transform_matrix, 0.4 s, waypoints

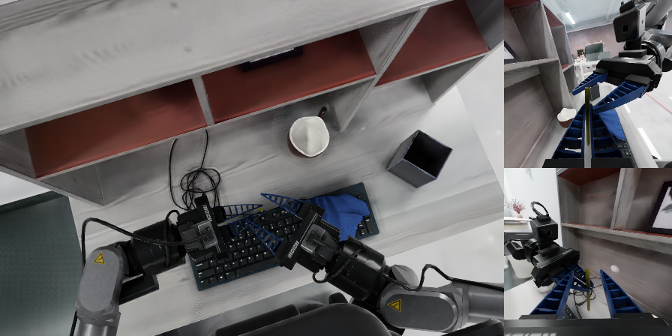R 287 -60 277, 75 65 -9, 66 -75 9, 50. L 291 -57 250, 7 -100 -1, -99 -7 -14, 7. Camera 200 -18 1065, 21 -7 -98, -30 -95 0
right matrix: 0.011 0.659 0.752 0.287 0.125 -0.747 0.653 -0.060 0.992 0.087 -0.091 0.277; gripper: 0.050
left matrix: -0.136 -0.988 0.069 0.291 -0.020 -0.067 -0.998 -0.057 0.991 -0.137 -0.010 0.250; gripper: 0.007

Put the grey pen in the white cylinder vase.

right matrix: 0.010 0.660 0.752 0.286 0.124 -0.747 0.654 -0.060 0.992 0.087 -0.089 0.299; gripper: 0.101
left matrix: -0.136 -0.988 0.069 0.291 -0.019 -0.067 -0.998 -0.057 0.991 -0.137 -0.010 0.250; gripper: 0.000
